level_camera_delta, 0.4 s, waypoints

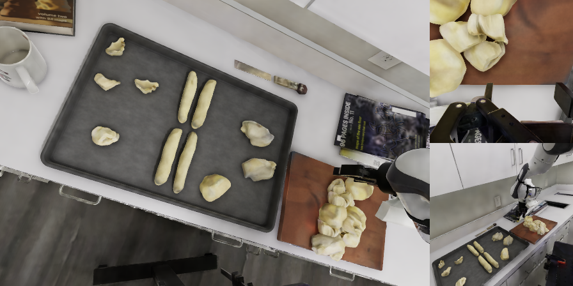R 583 614 76, -8 99 15, -97 -11 20, 74. Camera 724, 31 93 21, 95 -32 0

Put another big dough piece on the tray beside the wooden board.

R617492466504467506499
